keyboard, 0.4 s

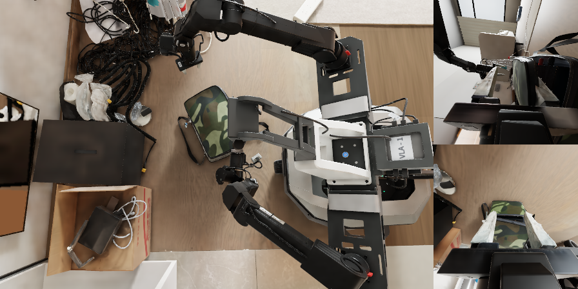R -109 946 506, -1 100 0, 90 1 43, 54. L 90 978 220, 7 -4 100, 7 100 3, 59. Camera 1193, 0 98 18, 100 0 0

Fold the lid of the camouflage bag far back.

L> a34 r21 s17 i3 l9
